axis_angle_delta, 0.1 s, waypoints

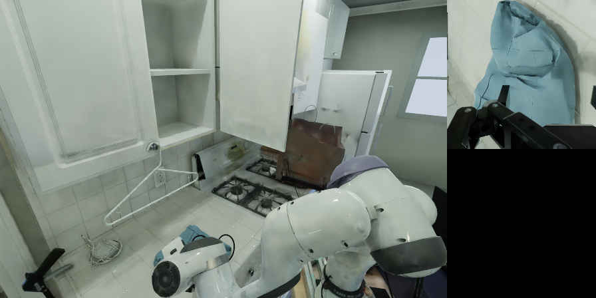R 507 48 101, 2 -69 -72, 3 72 -69, 87. Camera 329 567 777, 15 -91 -38, -99 -16 0

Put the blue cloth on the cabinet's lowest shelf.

position: 1.0 0.6 -1.3; rotation: 0.08 0.33 0.94 2.2; gripper: 8.7
